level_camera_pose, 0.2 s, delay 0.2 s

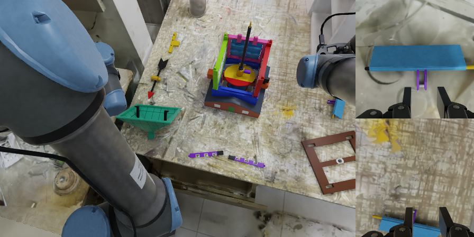R 420 732 429, 3 99 12, 11 -12 99, 27. L -407 751 399, -44 90 -4, -6 1 100, 27. Camera 885, -12 91 40, 99 13 0
R605683357503599512511488599027 L398688350456590496494501600027

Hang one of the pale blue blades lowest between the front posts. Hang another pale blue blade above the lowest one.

R610688356499600509519491598027
